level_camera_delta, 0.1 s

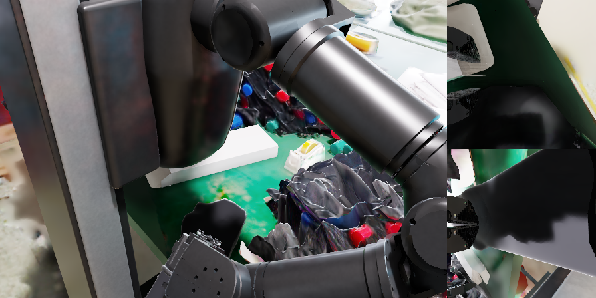R -52 652 588, -4 68 73, -88 -38 29, 0. L -203 671 988, -34 94 -3, -7 0 100, 37. Camera 716, 0 57 82, 100 0 0

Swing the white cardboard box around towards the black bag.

R500500500500500500500 L500516500499497501488
